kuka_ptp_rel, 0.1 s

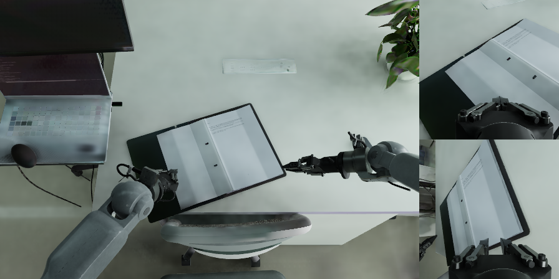R joints 21 40 -107 65 137 -33 -35, 532 -214 86, 22 75 -63, -5 -63 -77, 23. L joints 40 -46 15 -97 -51 41 -12, 538 142 83, 61 -31 -73, -45 -89 0, 0. Camera 114 52 1095, 47 -2 -88, -4 -100 0

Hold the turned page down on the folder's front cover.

R: PTP_REL {A1 -2.25, A2 3.54, A3 -4.44, A4 -7.67, A5 2.96, A6 -3.19, A7 -8.49}
L: PTP_REL {A1 -1.83, A2 -0.56, A3 1.81, A4 1.91, A5 -0.53, A6 0.14, A7 0.68}
